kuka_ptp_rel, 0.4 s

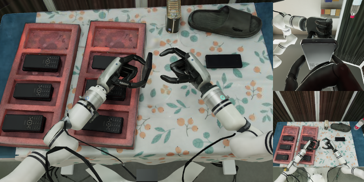R joints 36 -106 11 -65 -88 61 69, 417 -44 180, -1 87 49, 100 0 1, 66, tips -37 85 126, -51 139 138, -41 82 79, -53 83 61, -69 81 50. L joints -7 -129 -60 -69 -4 -20 85, 412 13 154, -2 -93 36, 100 -2 0, 53, tips 35 86 122, 58 130 138, 53 77 89, 60 78 64, 75 77 52. Camera 1 -3 890, 43 5 -90, 2 -100 -4

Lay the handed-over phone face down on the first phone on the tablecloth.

R: PTP_REL {A1 1.28, A2 -3.77, A3 1.89, A4 -0.93, A5 2.38, A6 -0.86, A7 -4.23}
R: GRIP(75.5)
L: PTP_REL {A1 -5.09, A2 0.68, A3 6.16, A4 6.49, A5 -14.03, A6 -8.49, A7 4.47}
L: GRIP(40.5)
